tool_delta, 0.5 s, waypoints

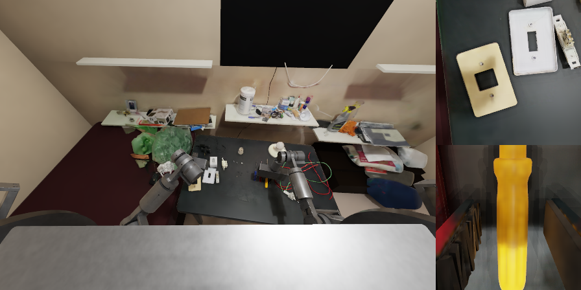R 331 936 418, 1 100 -1, 97 -1 -24, 33. L -120 723 421, 9 91 40, 98 0 -22, 96. Base. Camera 953, 0 79 62, 100 0 0

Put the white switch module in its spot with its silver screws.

R499502473500500500499 L500500500
